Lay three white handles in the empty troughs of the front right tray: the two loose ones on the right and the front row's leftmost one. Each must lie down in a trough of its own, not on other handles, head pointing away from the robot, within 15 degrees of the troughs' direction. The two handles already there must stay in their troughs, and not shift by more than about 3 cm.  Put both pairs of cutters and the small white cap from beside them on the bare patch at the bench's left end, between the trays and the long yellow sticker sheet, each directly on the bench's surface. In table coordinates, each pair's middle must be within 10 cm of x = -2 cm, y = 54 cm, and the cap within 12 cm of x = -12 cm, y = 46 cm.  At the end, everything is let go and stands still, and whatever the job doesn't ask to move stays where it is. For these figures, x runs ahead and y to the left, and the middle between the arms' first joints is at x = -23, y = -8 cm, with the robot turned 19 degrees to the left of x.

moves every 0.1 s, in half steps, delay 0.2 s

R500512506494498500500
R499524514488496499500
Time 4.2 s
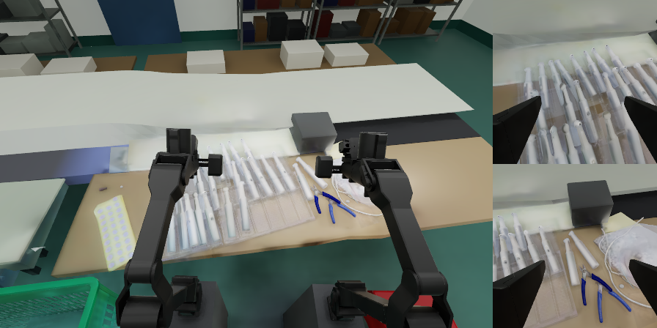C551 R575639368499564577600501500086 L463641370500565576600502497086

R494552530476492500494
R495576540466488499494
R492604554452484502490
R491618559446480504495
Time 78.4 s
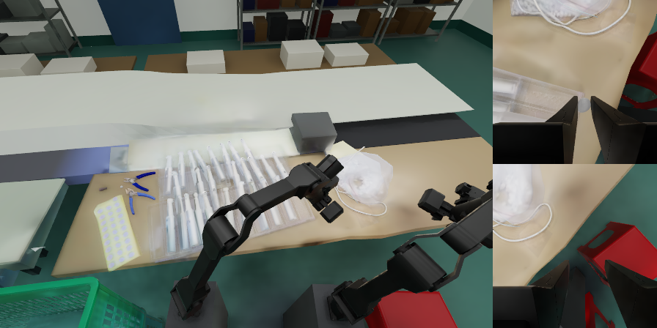C551 R648660326513595527577507437036 L559676353540588527556500417011

L356504495496482502490
L354504492498480502490
L354504494498476502490
L354504492496472500490
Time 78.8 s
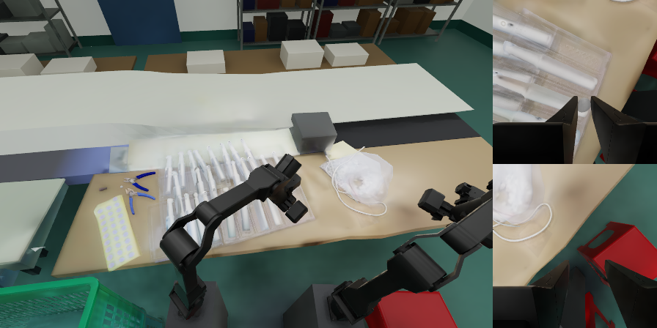C551 R648660326513595527577507437036 L530676352535589529566499425011

L354502494496468500490
L354504492496464500490
L354504492498460500490
L352504492498458500490
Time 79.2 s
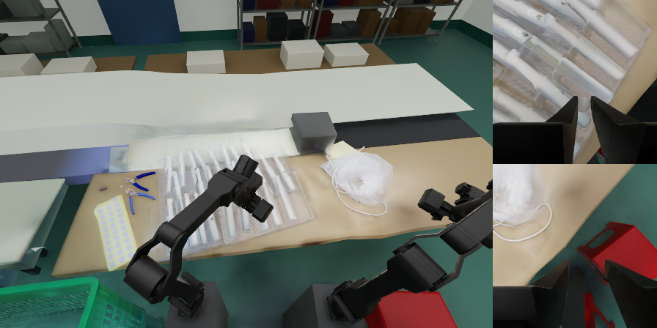C551 R648660326513595527577507437036 L501677352528590534580497441011

L352502492496454500490
L352502492496450500490
L354502492498448498490
L354502492498448498490
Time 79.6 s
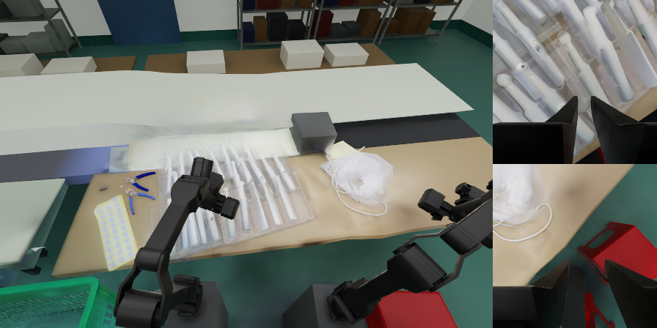C551 R648660326513595527577507437036 L471677350517590539595496470011

L354502492498448498490
L354502492498450498490
L354512492500452498490
L356520495500456498490
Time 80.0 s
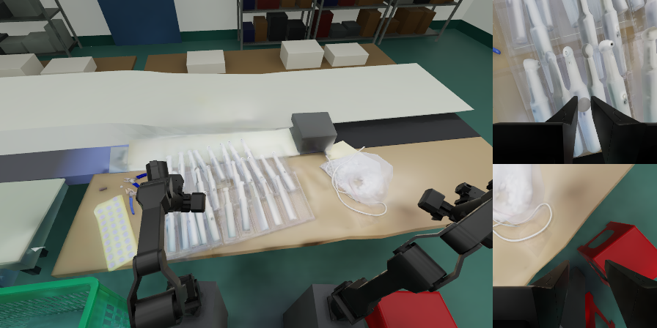C551 R648660326513595527577507437036 L445678349505591542600494501011

L360536495500462498490
L364548493500468498490
L384558495502474498490
L406558497502480498490
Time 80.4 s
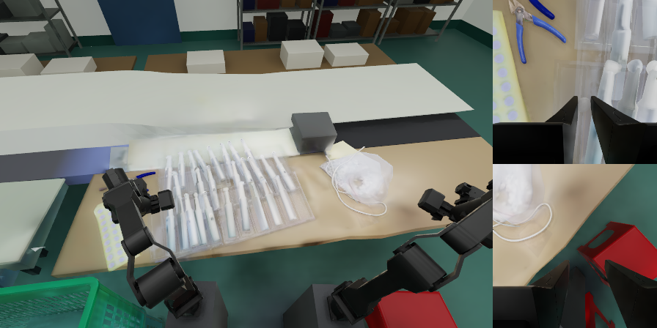C551 R648660326513595527577507437036 L414685348493591541594492533011

L440544499502488498490
L462530499
L486514501
L496504500
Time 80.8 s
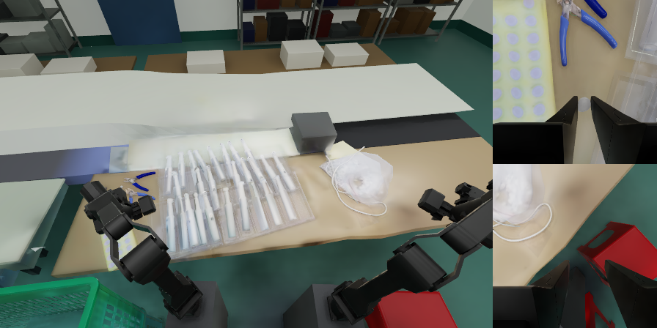C551 R648660326513595527577507437036 L400694347490591541590490542011

hold
hold
L500510502
L500524500
L500540500
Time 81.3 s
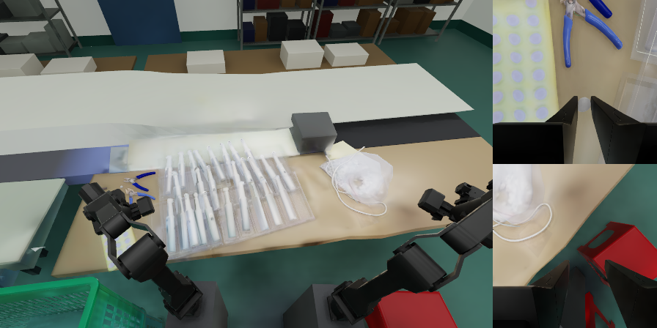C551 R648660326513595527577507437036 L399695347490591541590491542011

L500552500
L500544500
L498530500
L500522500
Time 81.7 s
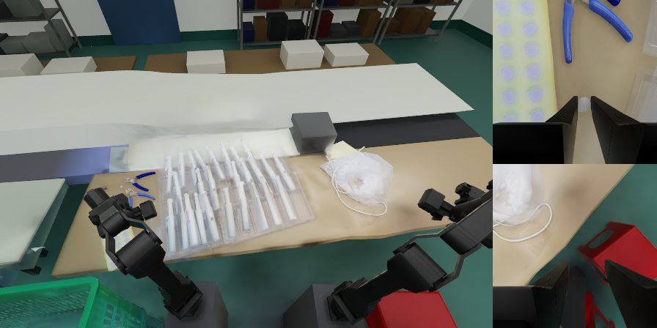C551 R648660326513595527577507437036 L399704347490591541590490542011

L500522500
L500520500
L502522500
L500510500500500500516
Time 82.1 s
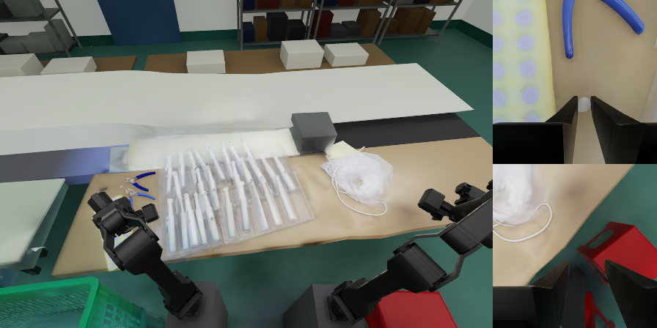C551 R648660326513595527577507437036 L399708347490591541590491542011

L500504500500500500516
L500502500498500500515
L498502496
hold
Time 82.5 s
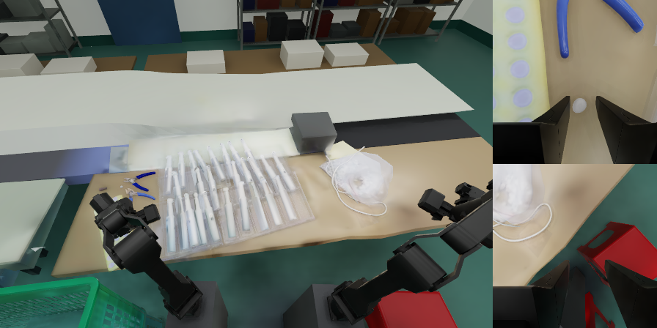C551 R648660326513595527577507437036 L400709348491590542591490541025

L498502498
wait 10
L500504498
L498502498
hold
hold
hold
L500504496
hold
L498488498
L500478496
L500442494
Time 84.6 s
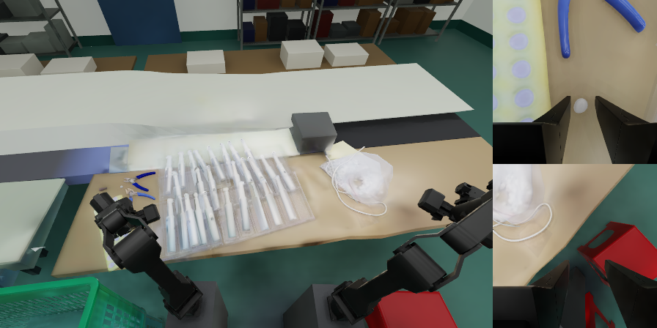C551 R648660326513595527577507437036 L400709348491591541590490541025

L502412496
L503384492502498502508
L505370490502500500508
L505378488502500500509
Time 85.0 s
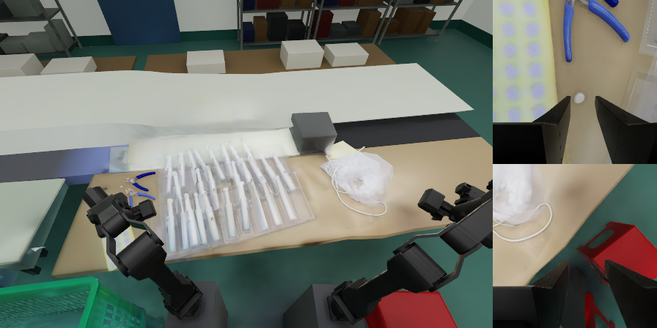C551 R648660326513595527577507437036 L400694346490591540590491542029

L505392490
L504428494500502500505
L502454496
L502480498
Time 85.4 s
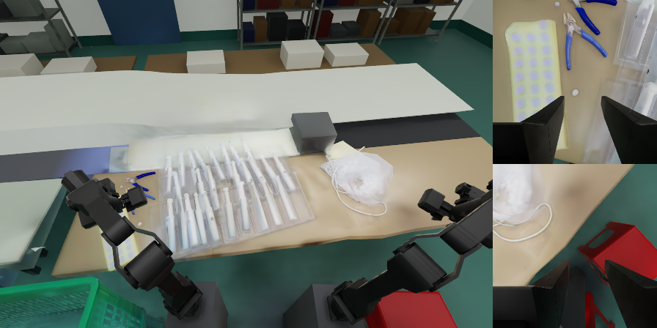C551 R648660326513595527577507437036 L400673344490591541590491543038

L502492500
hold
hold
hold
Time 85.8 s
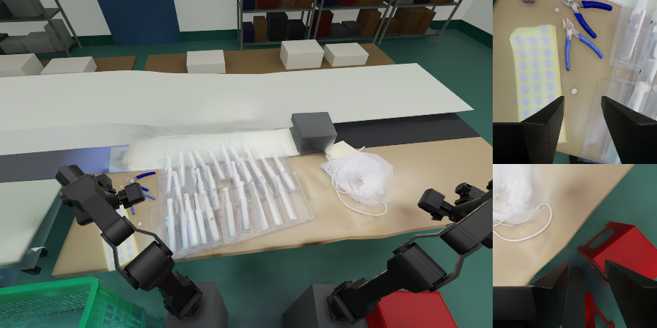C551 R648660326513595527577507437036 L400671344490591541590491542038

hold
hold
hold
hold
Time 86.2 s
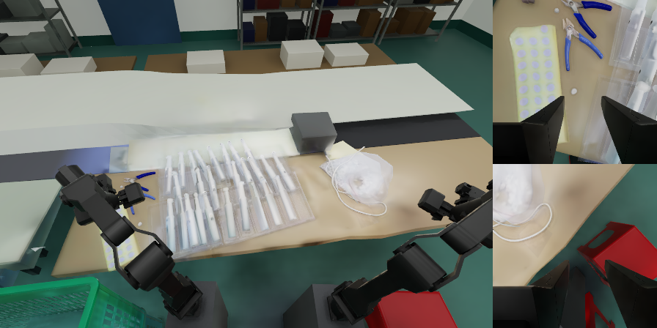C551 R648660326513595527577507437036 L400671344490591541590491542038

hold
hold
hold
hold
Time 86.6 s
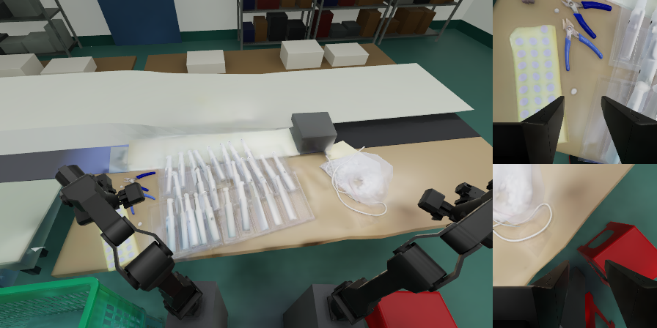C551 R648660326513595527577507437036 L400671344490591541590491542038

hold
hold
hold
hold
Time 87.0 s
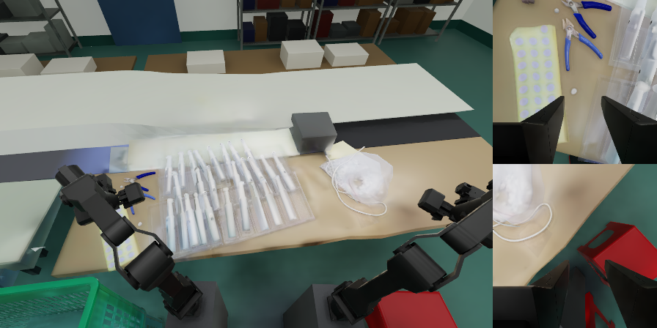C551 R648660326513595527577507437036 L400671344490591541590491542038

done
